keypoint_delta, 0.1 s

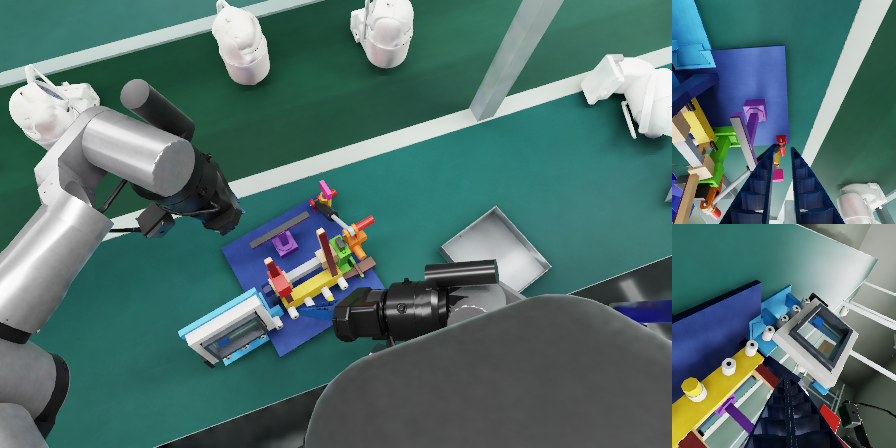R -49 762 116, -88 47 4, -43 -76 -48, 0. L -164 712 283, 20 97 12, -49 -1 87, 16. Camera 878, 0 94 33, 100 0 0

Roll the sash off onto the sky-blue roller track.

R504499500513523514487477485 L500500500502500496498500504
